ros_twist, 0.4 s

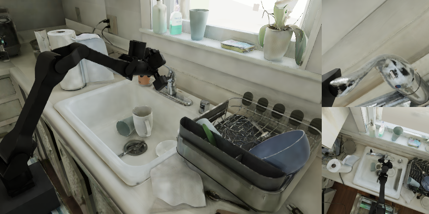R 647 85 163, 95 4 -30, -15 -79 -60, 86. Camera 21 -590 533, 57 63 -52, 75 -67 0

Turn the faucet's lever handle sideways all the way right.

twist: {linear: {x: -0.001, y: -0.053, z: 0.004}, angular: {x: -0.19, y: -0.10, z: 0.17}}
gripper: {position: 0.086}
